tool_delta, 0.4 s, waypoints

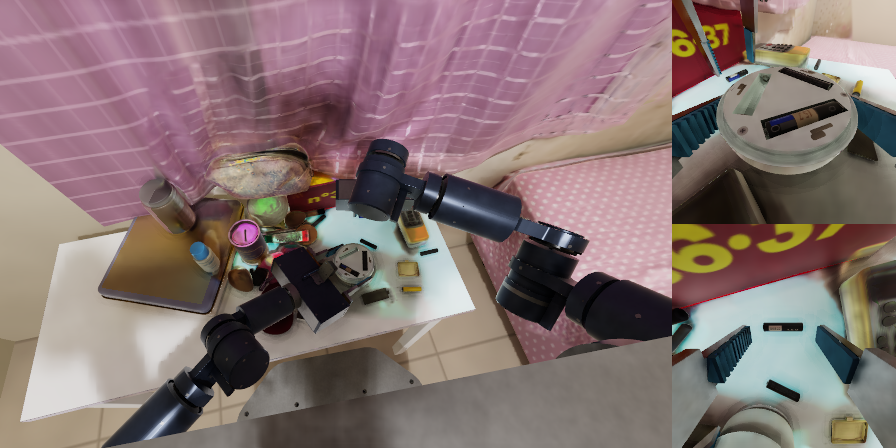R 78 666 417, 0 96 26, 100 0 -1, 61. L 34 660 278, 74 38 56, 61 0 -79, 91. Base. Head -10 60. Camera 701, 0 87 50, 100 0 0

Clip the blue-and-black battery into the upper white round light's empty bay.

R502500517499500501494 L499500500501500500484 B500500500 E500496
